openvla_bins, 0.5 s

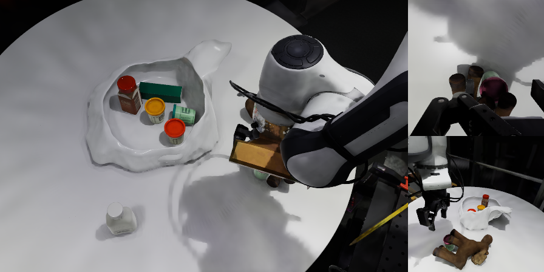R 125 57 885, -1 51 86, -95 -29 16, 68. Camera 929, 0 -50 -87

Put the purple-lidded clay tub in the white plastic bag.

132 137 169 128 128 128 205
